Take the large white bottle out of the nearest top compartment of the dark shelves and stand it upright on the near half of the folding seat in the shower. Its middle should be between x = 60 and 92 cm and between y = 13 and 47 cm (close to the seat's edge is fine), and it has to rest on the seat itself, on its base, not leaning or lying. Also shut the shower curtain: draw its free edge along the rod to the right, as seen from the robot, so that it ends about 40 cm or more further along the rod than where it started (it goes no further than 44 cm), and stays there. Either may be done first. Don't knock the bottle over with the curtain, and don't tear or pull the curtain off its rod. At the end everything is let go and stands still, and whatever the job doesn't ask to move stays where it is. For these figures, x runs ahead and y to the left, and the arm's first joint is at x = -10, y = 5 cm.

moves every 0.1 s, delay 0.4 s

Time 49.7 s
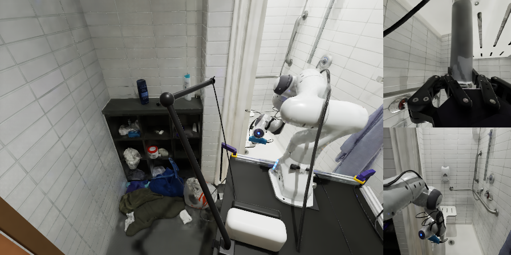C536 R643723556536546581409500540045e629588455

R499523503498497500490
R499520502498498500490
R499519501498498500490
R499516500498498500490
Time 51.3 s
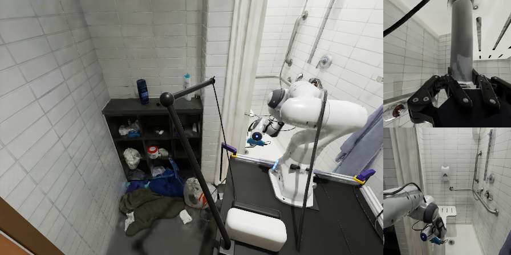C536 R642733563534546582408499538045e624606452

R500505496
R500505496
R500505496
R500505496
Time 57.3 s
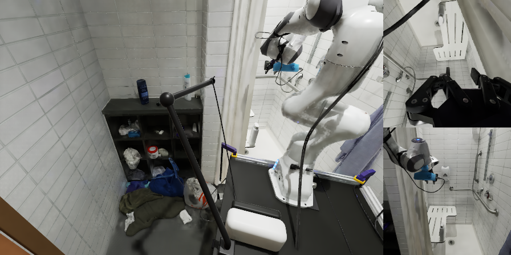C536 R624591530499578562400495504050e602498389

R466457503511474503494
R465457503512474503500
R473468503509481504500
R481479502505488504500
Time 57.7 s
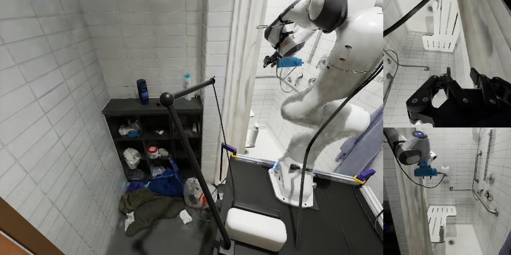C536 R618582529487573568401498483049e600497383

R486489502502493504500
R487494502501496504500
R488495502501497505500
R489495502501497505500
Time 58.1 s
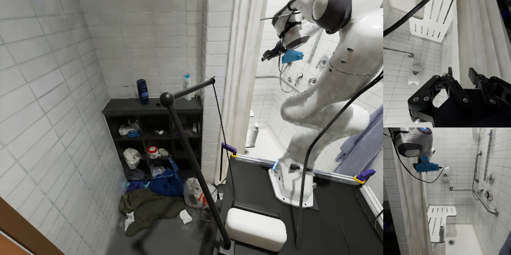C536 R611570530471565570408503460042e600497378

R492495502500498504500
R496496502
R498498502
hold
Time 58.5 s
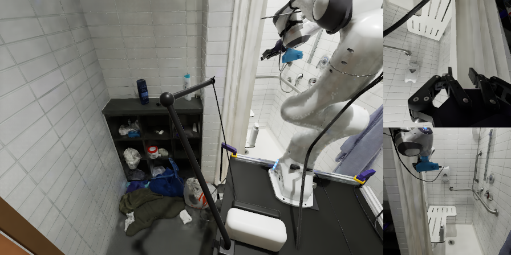C536 R609569530468564570410502457042e600497377

hold
hold
hold
hold
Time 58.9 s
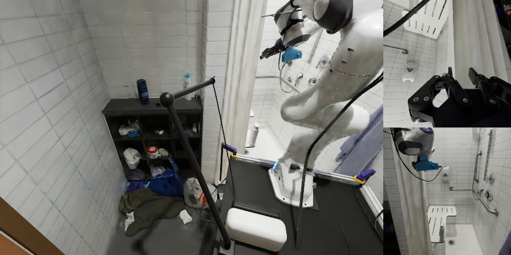C536 R607568530466563570410500455042e601497377

hold
hold
hold
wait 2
R498499508
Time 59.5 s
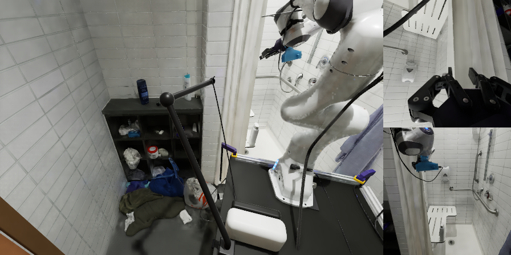C536 R607568530465563570410500455042e601497378

R495498516501500500500
R493497522
R493498527
R493499529
R493500530501501499500
R494501529501501498494
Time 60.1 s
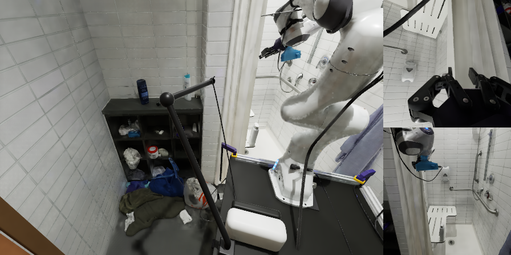C536 R606567532464562570411499455042e601497379

R496501527501501498494
R498501522500501498495
R499501518
R500501513500502498464
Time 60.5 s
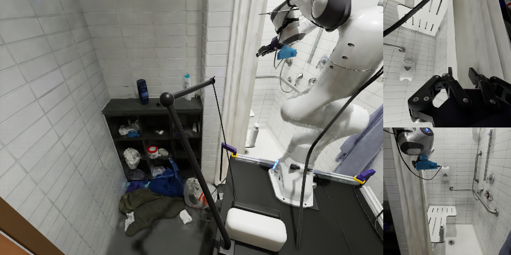C536 R604566539463561570411498455042e603497385

R501501508501502497464
R501501505501501497466
R501501502500501497477
R501501502500501497487
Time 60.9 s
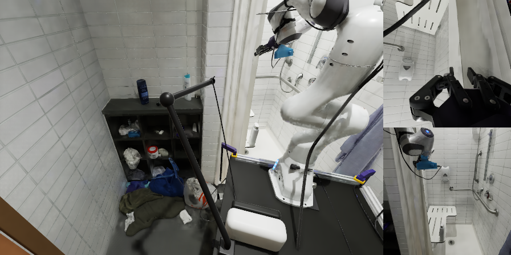C536 R602566545463561570411498455035e605498390

R501501501500501498488
R501501501500501499489
R500501500500500499489
hold
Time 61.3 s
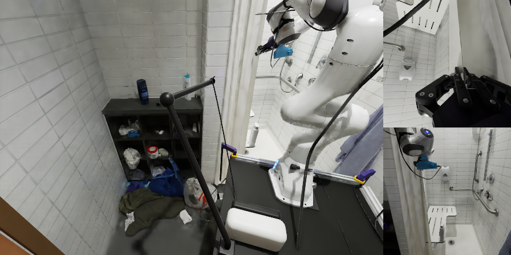C536 R602566546464561570411498455012e606498391

hold
hold
hold
R510501490500502500490
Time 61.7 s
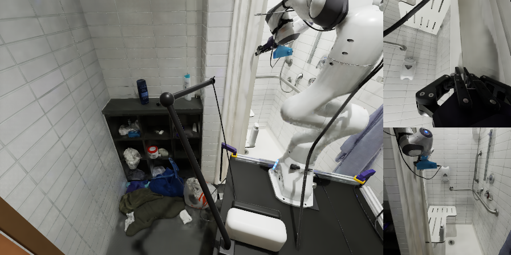C536 R602566547465561571410500456011e606498392

R520501481500504500490
R533501478500505500490
R542501475500505500490
R547501479500504501490
R548501483
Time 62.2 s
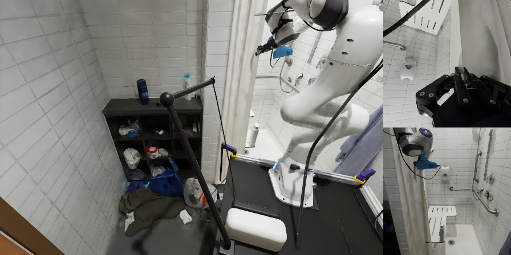C536 R603566547465561571410500456011e606498392

R548501487500500501491
R534501490
R533501493
R534501495500497500493
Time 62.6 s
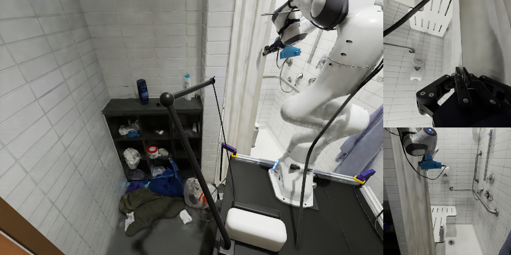C536 R615566543471562573407501462009e606498389

R541501498501497500493
R533501499
R536501501501497501493
R537501502
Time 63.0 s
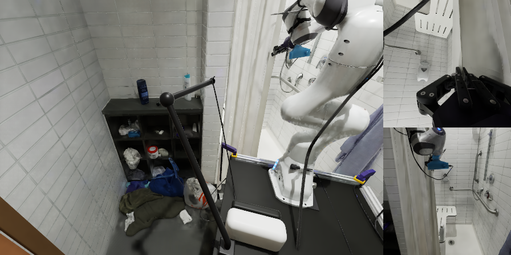C536 R628566541473562574406500465008e608498389

R543501502500497500493
R534501502
R536501503501498500493
R537501504
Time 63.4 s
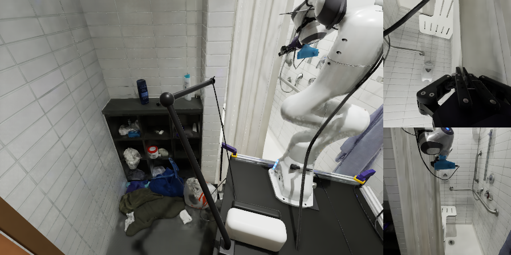C536 R639566541474562574406500466007e610498390

R542501504
R534501503501497501494
R537501503
R539501503
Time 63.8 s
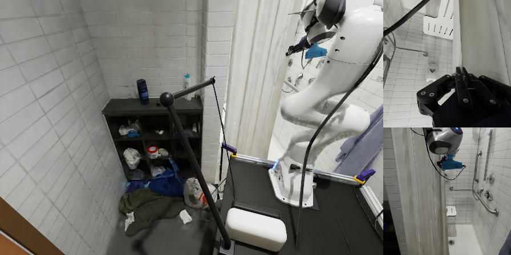C536 R651566541475562574405500468007e613499393

R543501504500497500494
R534501503
R536501504
R537501505501497500494
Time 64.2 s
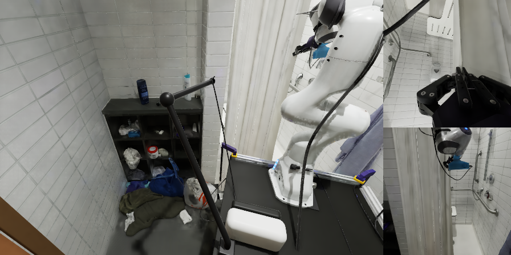C536 R661566542475562575405500469007e617500396

R543501506501497500494
R534501505501497500494
R536501506501496500494
R538501507501496500495
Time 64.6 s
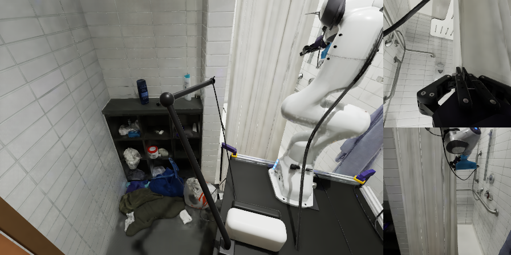C536 R674566542476562575405500469006e622502400

R543501508501496500495
R534501507501496500495
R534501507501496500495
R530501507500496500495
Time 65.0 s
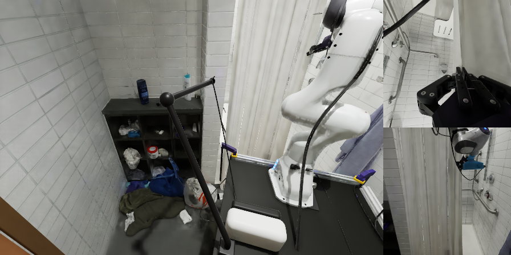C536 R684566543477562575405500470006e626504403

R529501507500496500495
R526501506500496500495
R522501506500496501495
R517501505500496501495
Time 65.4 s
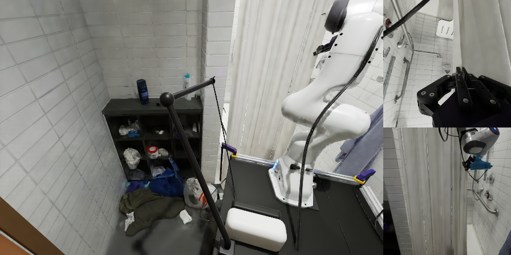C536 R697566544477562575404500471006e633508408

R511501504500496501495
R507501502500496501495
R506501501499496501495
R506501500499496501495
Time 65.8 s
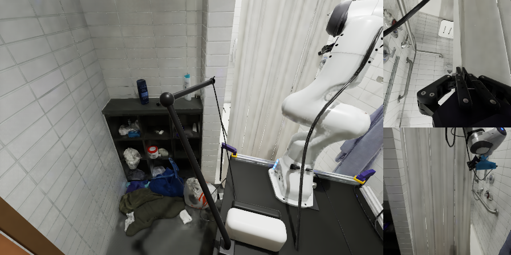C536 R705567545477562575405501470006e638511411

R506501500499496501495
R506501500499497501495
R503501500499497501495
R500501500499497501495
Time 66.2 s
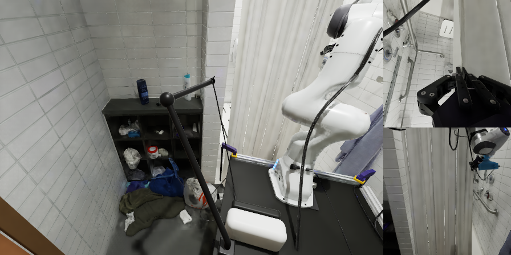C536 R709567546477561575405501470006e640513412

R498501500499497501495
R497501499499497501495
R497501499499497501495
R497501500
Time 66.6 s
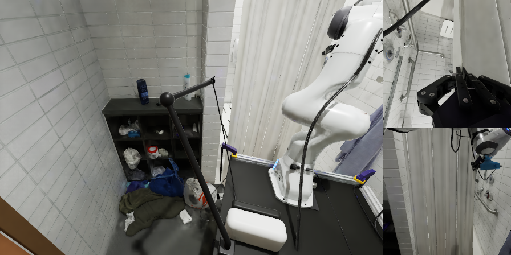C536 R711567546477561575405501470006e642514413

R497501501
R497501501
R497501501
R497501501
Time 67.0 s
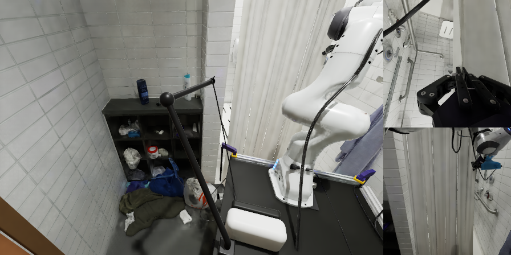C536 R712567546475562575405501468007e642515414

R497501501
R497501501
R497501500
R498501500
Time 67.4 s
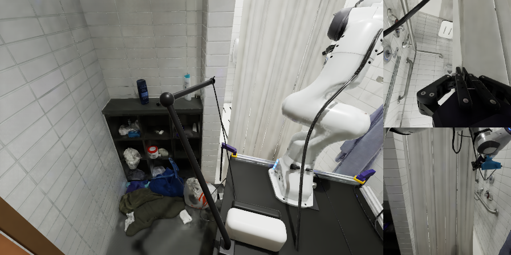C536 R711567546474562574406500467007e643515414

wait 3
R499501499500500501533
R499501499500500501533
R500501499500500500532
R505498500501502499523
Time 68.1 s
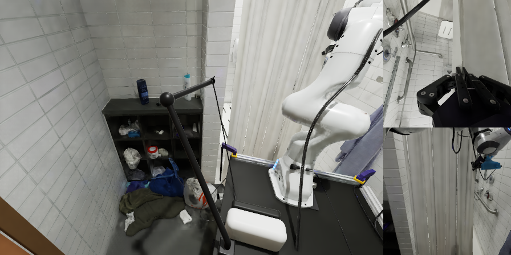C536 R711567546474562574406500467007e643515414

R507495500502502498513
R507493500502502498500
R506493500502502498500
R505494500
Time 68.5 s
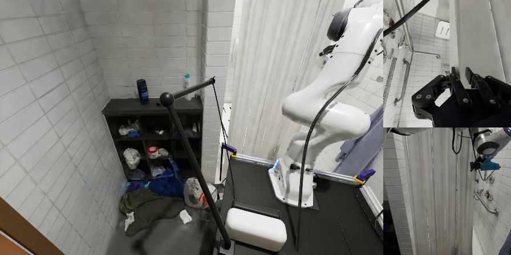C536 R709568546471562573406498465032e643516414

R503494500
R501496500
hold
hold
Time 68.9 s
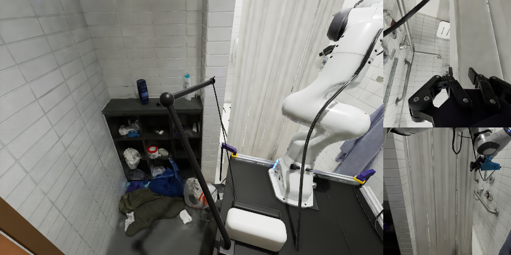C536 R710568546472562573406498466041e643516414

hold
R501494490
R504487480
R506477467
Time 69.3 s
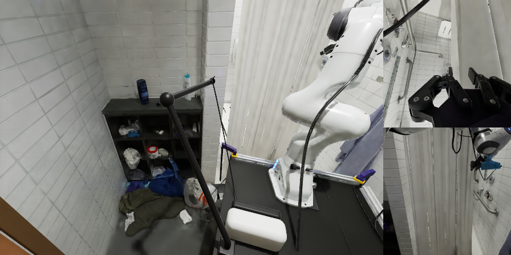C536 R711566546474562574406500467041e643515414

R506470457
R503469455
R501472456499497501500
R497484469498497501500
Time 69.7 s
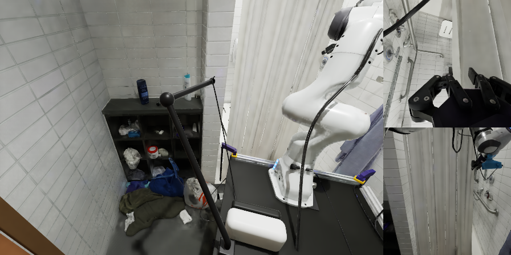C536 R713564544475561575405500468041e642514413

R494495481498497501500
R493503490498497500500
R493507494498497500500
R494507495498498500500
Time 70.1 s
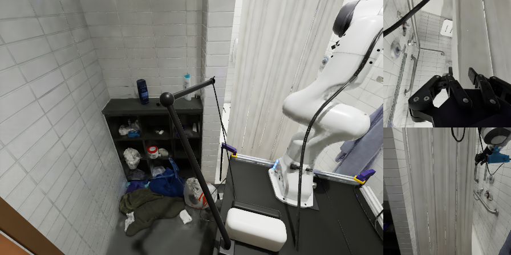C536 R717554533476560576405501469041e641510406

R494505496498498500500
R495502496
R496500497
R498500497
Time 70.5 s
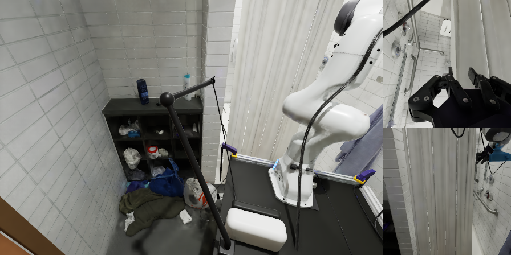C536 R716553530475560576405501469041e640509405

R500501498
hold
hold
hold
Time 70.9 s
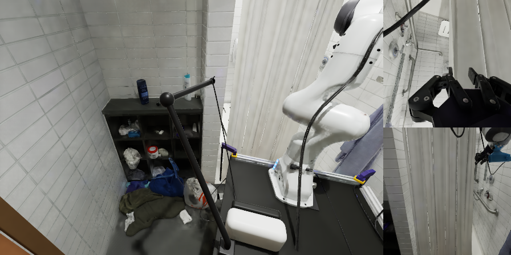C536 R715554530474561575406500467041e639509404

hold
hold
hold
hold
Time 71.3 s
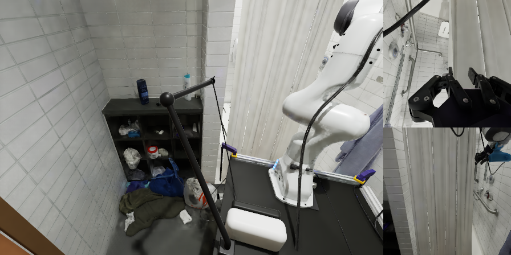C536 R715554529474561575406500467041e639509404

hold
hold
hold
hold
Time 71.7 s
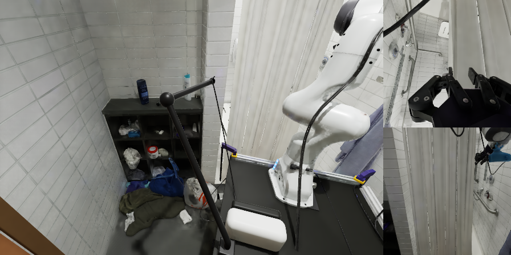C536 R715554529474561575406500467041e639509404

hold
hold
hold
hold
